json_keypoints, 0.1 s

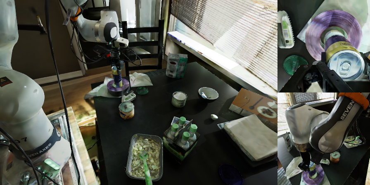R 436 355 153, 0 0 -100, -20 98 0, 58. Camera 156 -401 641, 39 66 -65, 86 -52 -1
{"arm": {"points": [436.1, 355.2, 272.6, 444.1, 316.7, 152.8, 428.4, 392.7, 152.4]}}

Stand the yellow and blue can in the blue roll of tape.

{"arm": {"points": [436.5, 356.1, 263.4, 440.4, 337.0, 143.5, 432.9, 373.8, 143.3]}}
